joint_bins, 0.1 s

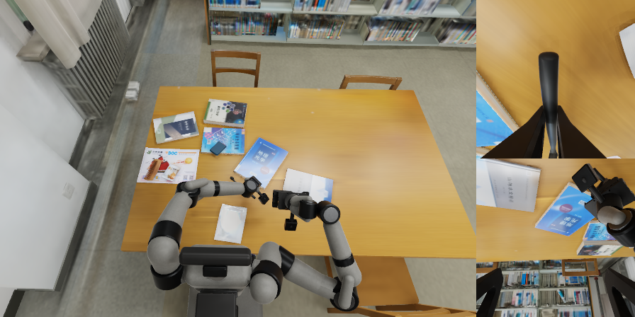R joints 47 77 109 -140 20 -67 -90, 283 -255 346, 57 0 -82, 3 100 2, 89. L joints -62 -8 -91 -70 -22 37 -68, 432 -108 55, 16 17 -97, -75 67 0, 11. Camera -117 -45 1287, 52 -1 -85, 2 -100 2

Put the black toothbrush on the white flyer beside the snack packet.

128 128 128 128 128 128 128 253 129 128 128 129 128 128 128 15
